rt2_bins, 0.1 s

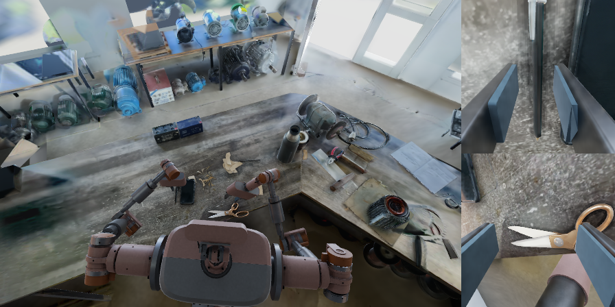R 398 -23 111, -1 49 -87, 2 -87 -49, 56. L 466 304 30, 0 0 -100, 10 -99 0, 26. Camera -128 -39 1388, 53 3 -84, 7 -100 1

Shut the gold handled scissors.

0 128 128 128 128 128 128 72 128 129 142 129 128 128 255
